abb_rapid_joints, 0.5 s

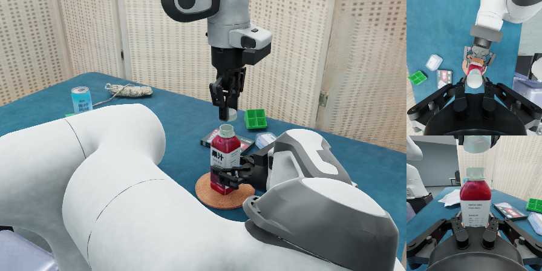R joints -110 84 62 -139 -13 134 -154, 424 -243 85, 20 96 -21, 98 -20 -1, 62. L joints -42 20 -8 -101 1 123 -8, 428 -242 236, 0 -4 -100, -100 -6 0, 38. Camera -247 -615 622, 72 47 -51, 55 -84 0
T_ROB_R: MoveAbsJ [-110.0,83.8,62.2,-139.1,-13.0,134.0,-154.1], vmax, fine, tool0;
T_ROB_R: g_MoveTo 62.3;
T_ROB_L: MoveAbsJ [-41.6,20.2,-7.6,-101.2,1.4,122.9,-7.8], vmax, fine, tool0;
T_ROB_L: g_MoveTo 38.4;

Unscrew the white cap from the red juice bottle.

T_ROB_R: MoveAbsJ [-114.1,85.1,63.7,-137.6,-15.3,129.2,-152.6], vmax, fine, tool0;
T_ROB_R: g_MoveTo 84.7;
T_ROB_L: MoveAbsJ [-34.0,10.5,-12.6,-116.1,-22.7,142.9,11.8], vmax, fine, tool0;
T_ROB_L: g_MoveTo 0.4;
